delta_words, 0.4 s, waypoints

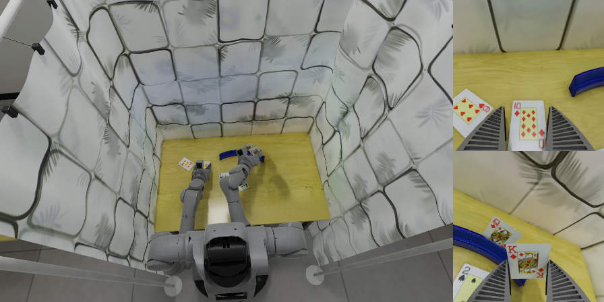R 145 1332 730, 35 62 70, 83 -56 8, 60. L -175 1408 694, 2 67 74, 100 0 -2, 67. Camera 1447, -2 87 49, 100 3 0

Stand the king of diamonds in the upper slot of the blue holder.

R right 5 down 5 away 3 tipaway 8 cw 11 tipleft 8 close 11 L right 1 up 1 away 1 tipaway 0 close 1
